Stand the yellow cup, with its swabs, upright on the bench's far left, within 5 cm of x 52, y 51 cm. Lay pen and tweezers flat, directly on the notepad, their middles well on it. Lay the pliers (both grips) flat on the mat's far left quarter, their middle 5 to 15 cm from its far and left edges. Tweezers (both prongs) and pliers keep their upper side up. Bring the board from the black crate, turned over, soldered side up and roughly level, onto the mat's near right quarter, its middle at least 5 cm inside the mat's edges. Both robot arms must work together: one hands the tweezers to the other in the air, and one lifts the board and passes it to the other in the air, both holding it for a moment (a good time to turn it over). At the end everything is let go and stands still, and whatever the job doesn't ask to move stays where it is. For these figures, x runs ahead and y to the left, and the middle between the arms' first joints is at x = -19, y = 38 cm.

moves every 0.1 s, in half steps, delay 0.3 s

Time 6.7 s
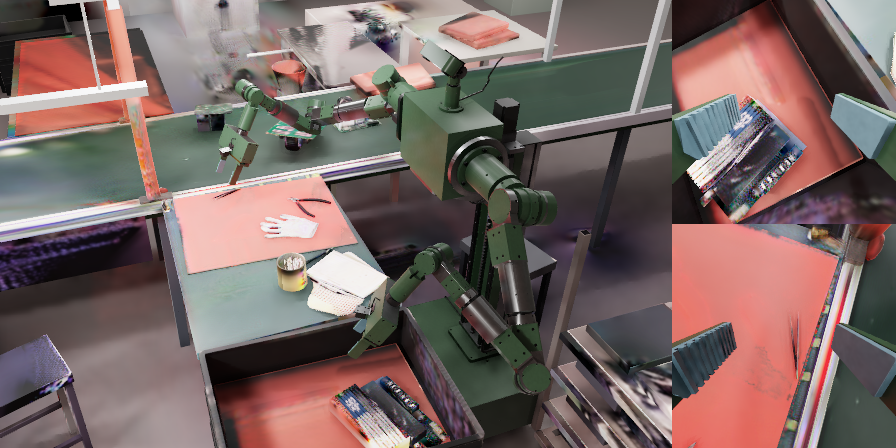C534 R410785741463590476442497581086e481768808 L515785547448585503515505599086e609767502

hold
hold
hold
hold
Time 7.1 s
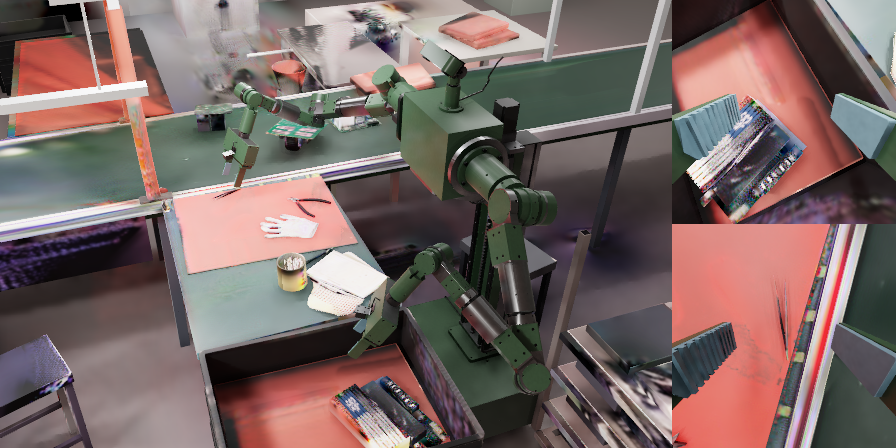C534 R412791748468593480445499584086e484765815 L515785547448585503515505599086e609767502

R498500499499500502460 L491494512501500496460
R498500499499500502460 L485490522500498494460
R500500500500500500460 L467478548500496489460
R500500500500500500472 L455470571500496483475
R500504500500498500485 L441456589501498479487
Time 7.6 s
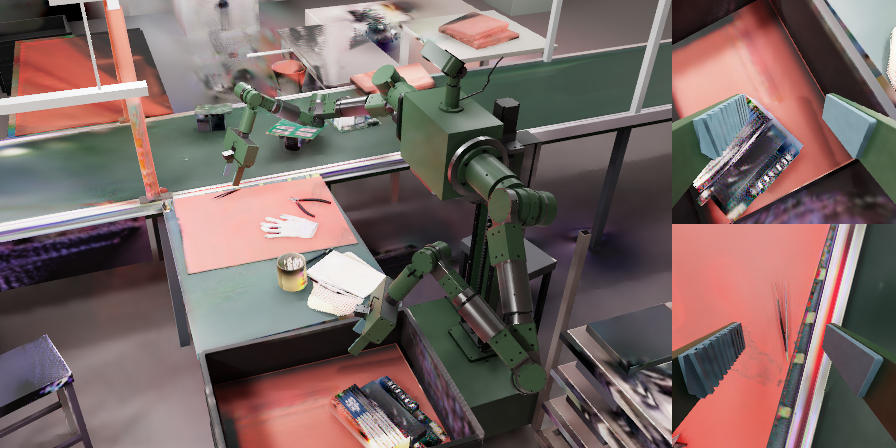C534 R411791748468593480446499584061e484765815 L514785549450587504515504599061e603767504

R502506501500496500495 L435454600501496475495
R503518503500492500500 L431460605499506478500
R502530505498488499500 L430472602499514485500e376436558
R502536505498488499500 L427486599499530491500e409444549
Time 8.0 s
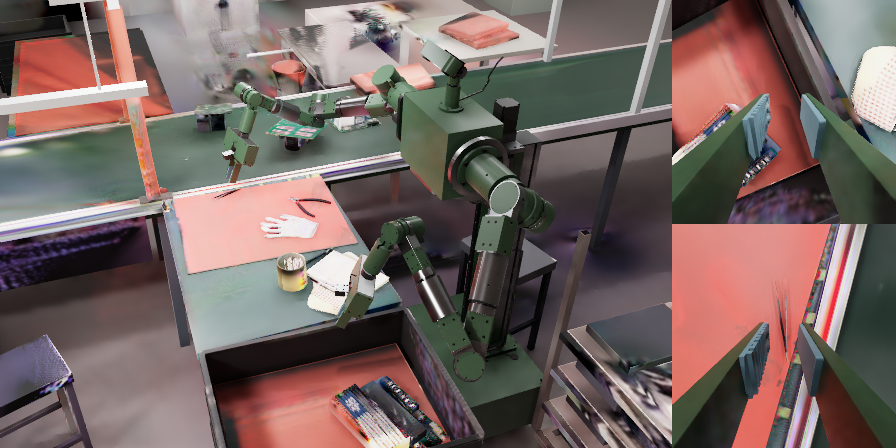C534 R411791748468592480445499584025e484765815 L507781562462592503511502599029e576765510

R502538505500490500500 L423498597500544496500
R501526503 L423508597501550498500
R501516503 L422512601500556500500
R500508500 L423514597500554500500e444502588
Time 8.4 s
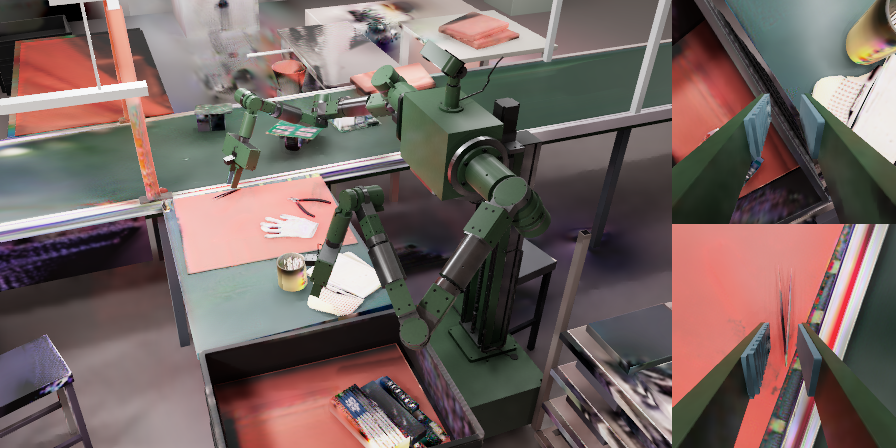C534 R412797748470592476438500578024e487767817 L489775586475596507527500596027e545754525

L425514600500554500500e446506599
L434514593501550498500
L441510578502544501500
L458506557502530501500e476500566
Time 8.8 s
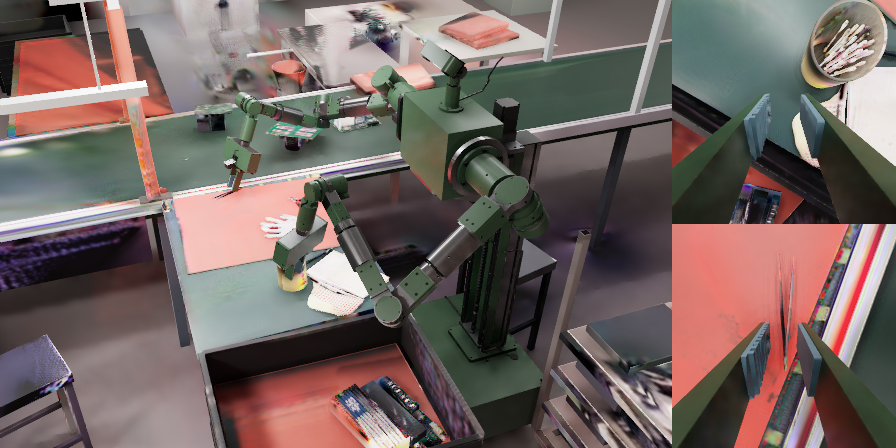C534 R412800748470592476437500578024e488768818 L472778606480597516564500577027e533751541

L475502533500516500500e485512556
L489498517500508500500
L500502504
hold
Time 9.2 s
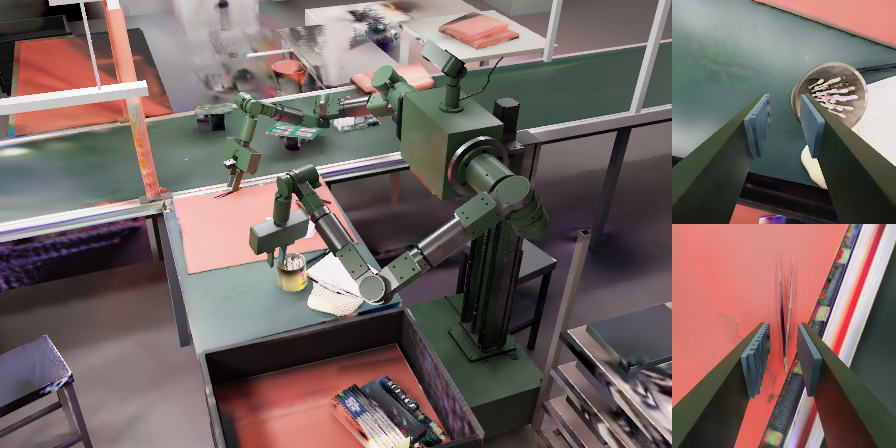C534 R412800748470592476437500577024e488768818 L461780621486597522583500556027e525750555

hold
R500502500
R500504500
hold
R500504500
R500506500
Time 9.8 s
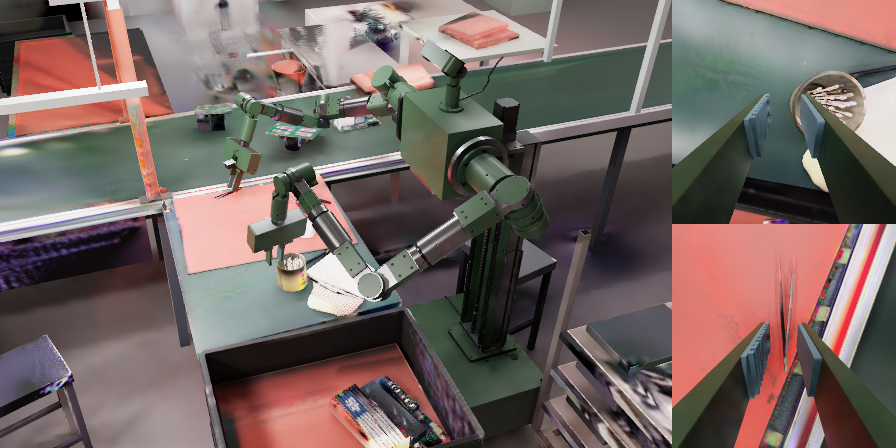C534 R412800748470592476437500577024e489768818 L460780622486597522584499554027e525750559

R500506500
R500506500
R502506501
R502504501
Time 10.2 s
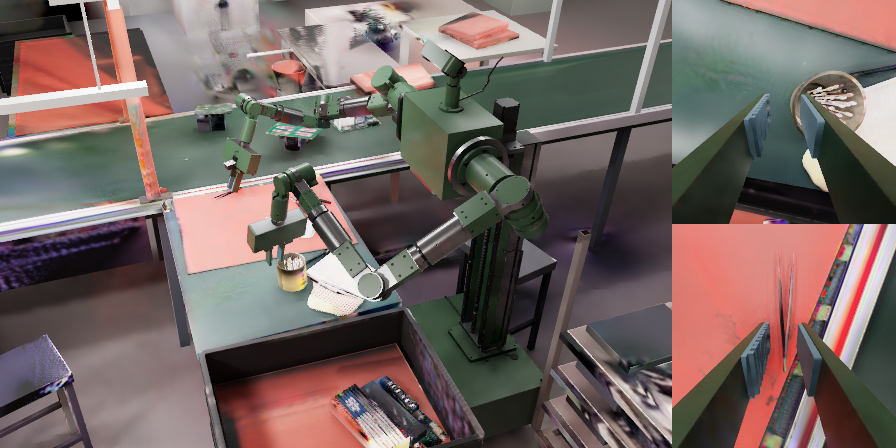C534 R412801748470592476437500578024e489768818 L460780622486597522584499554027e525750559

R500504500
R500506500
R500506500
R500506500
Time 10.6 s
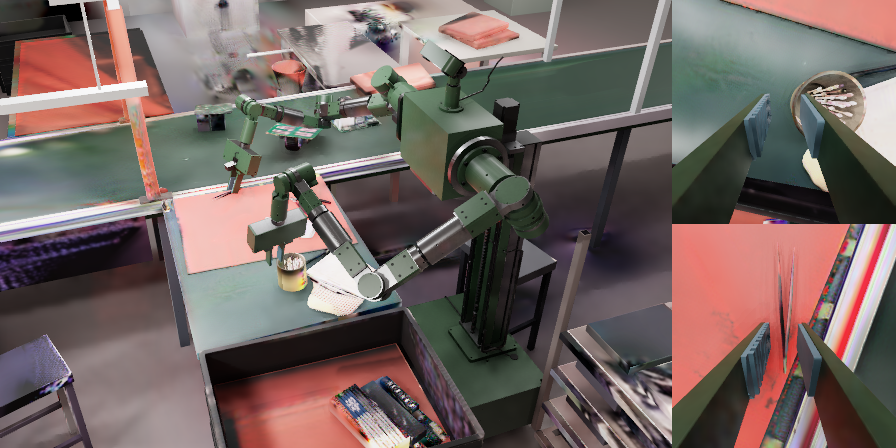C534 R412802748470592476437500578024e489768818 L460780622486597522584499554027e525750559

R500506500
R500500500
R500500500
R500500500
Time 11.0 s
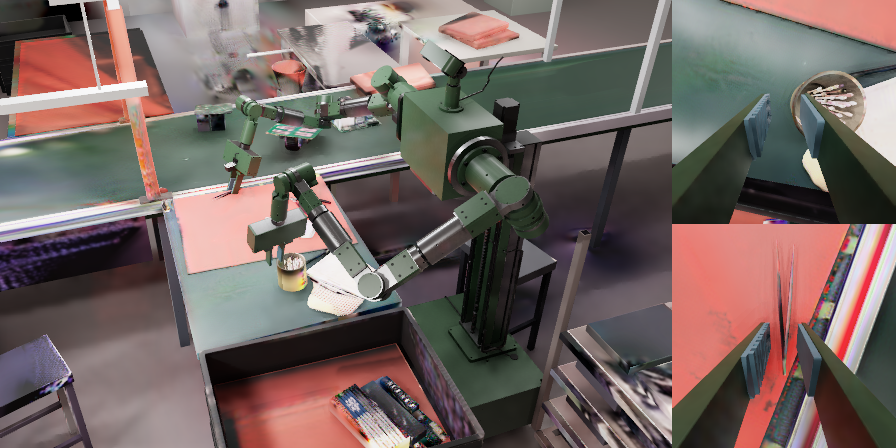C534 R412803749470592476437500578024e490768818 L460780622486597522584499554027e525750559

R502498501
hold
R500500500500500500476 L502506501
R500500500500500500476 L506510502
R500500500500500500492 L508524501
L510536502e515540512
L506540500e515544516
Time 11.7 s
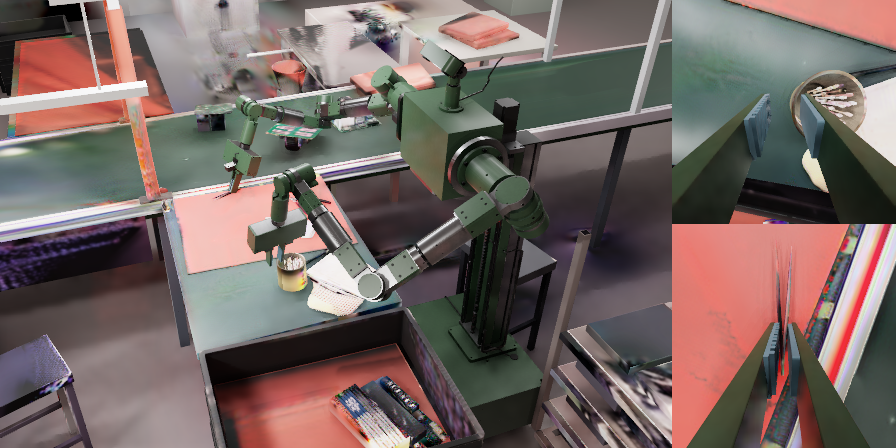C534 R412803749470592476437500578006e490768818 L461781622487597522584499554027e525751559

L503542503
R500490500 L501530503
R500482500 L502518501
R500470500 L500508500500500500473
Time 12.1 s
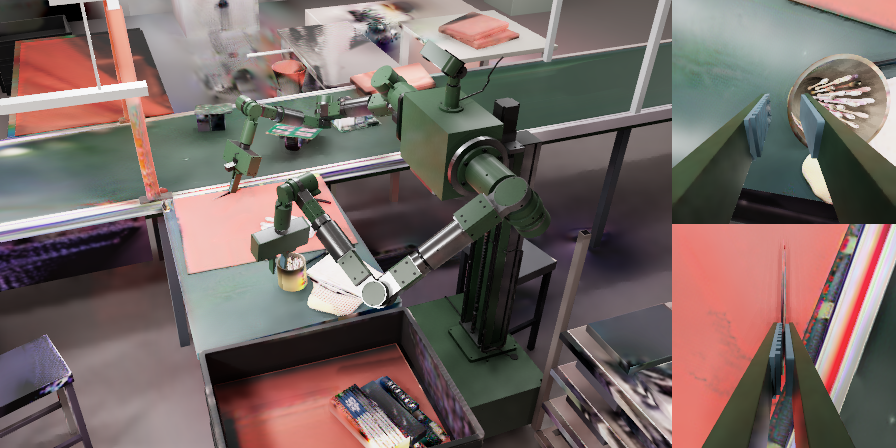C534 R412803749470592476437500578003e490768818 L462788622487597522584499554027e528758560

R500462500 L500502500500500500473e504512512
R500468500 L500500500500500500489e503514514
R498474499 L502502501500500500494
R498486499 L500500500500500500494
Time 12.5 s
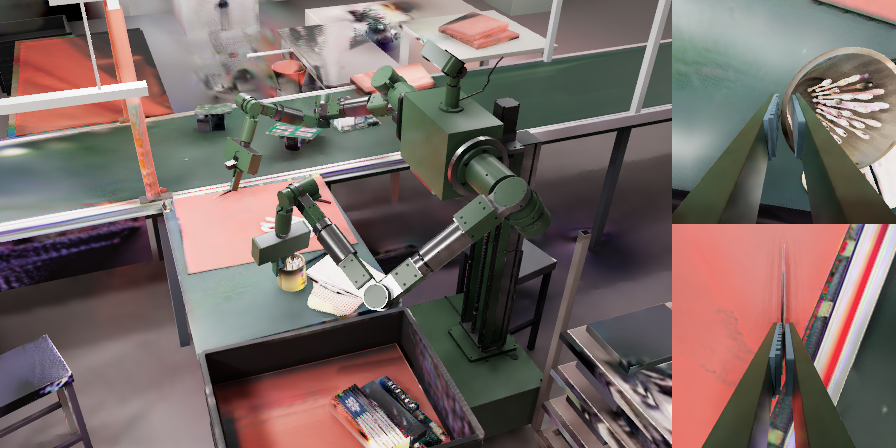C534 R413800749471593476437500577003e488767818 L462791623487597522584499554009e529760561

L500500500500500500494
hold
hold
hold
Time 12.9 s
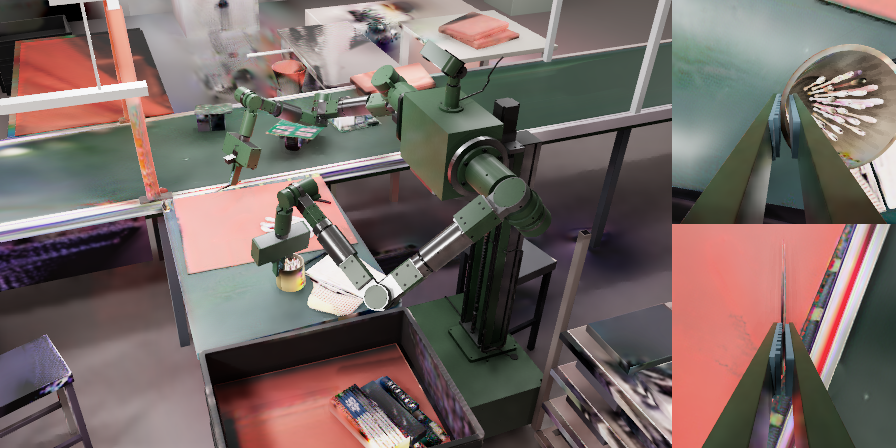C534 R413795749471593476437500577003e487766817 L462791623486597522584499554007e529761562

hold
R507494488 L499492497
R513486475500498500497 L497482497
R529470451500494500497 L481476476498494499494
R541458430500492500497 L464472459500488500494
R550448410500490500497 L440478431499480502494
R556446401500490500497 L424490412499476502494
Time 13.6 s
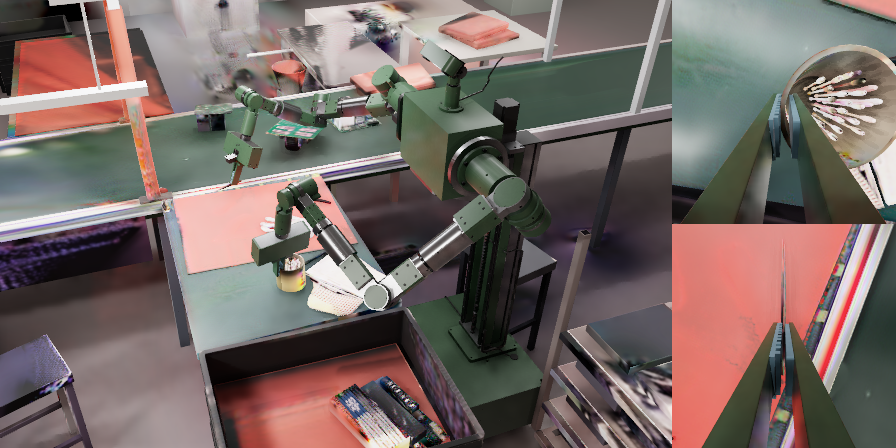C534 R414793747471593476437500577003e486766816 L462791622487597522584499554007e529761562

R555454397499490502497 L414496398500474500494
R555466399499490502497 L411498395500474500494
R557480399500490500497 L410496396500472500494
R556490401500492500497 L412496397500472500494
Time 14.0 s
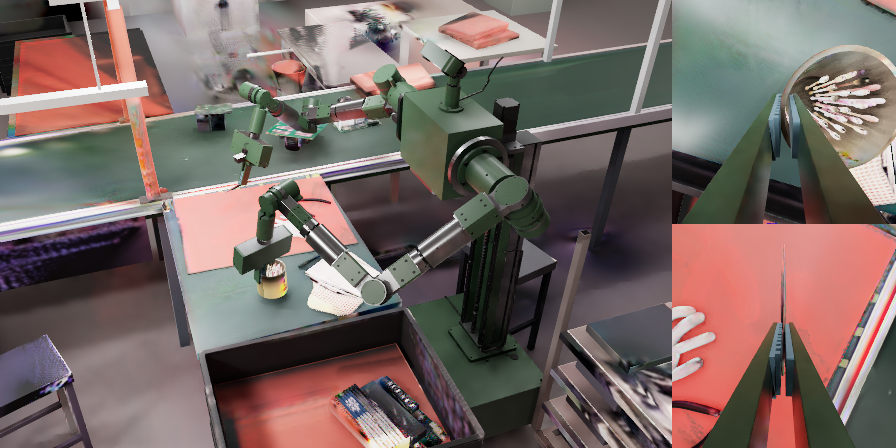C534 R426782726473593474432500573003e476766803 L449787607484597520575499566007e526753558

R558494402500492500497 L422500411499476502494
R555496403500492500497 L435504429499480502494e478446526
R556496401500492500497 L460514453500488500494e484468526
R558496402499492502497 L481520476500494500494
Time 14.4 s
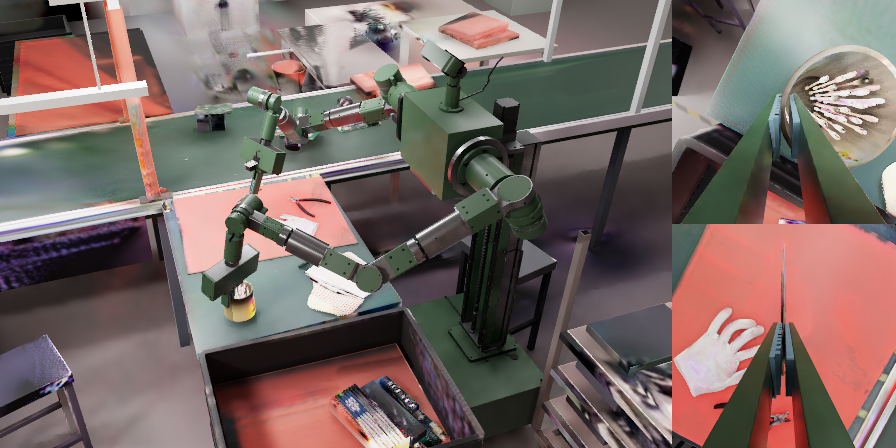C534 R438779705474593473428500569003e469767785 L430788584481597515560499580007e522742557

R558496402499492502497 L489514494
R555496403500492500497 L498512499
R558496402500492500497 L499506502500500500520
R558496402500492500497 L500504500500498500520
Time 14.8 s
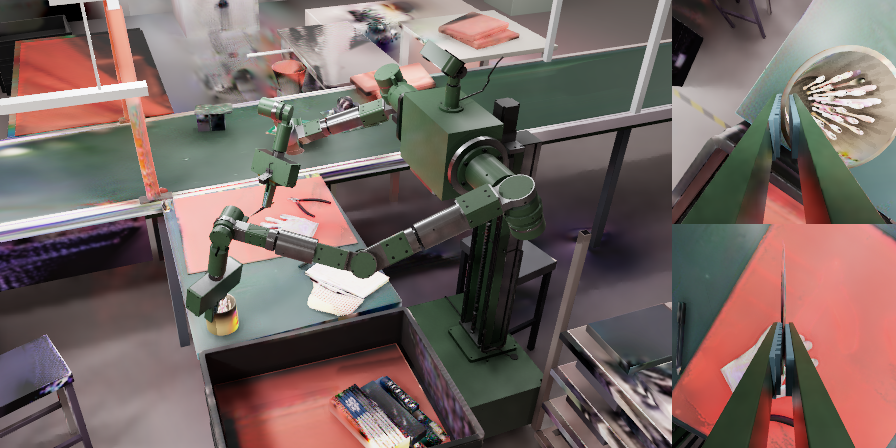C534 R450778685475592471424500565003e466767766 L423791575479597514554499584007e519735560

R557496404500492500497 L498500499500500500510
R557494404500492500497e523498398
R552494411500492500497e528500406
R549496420500494500497 Le500508511
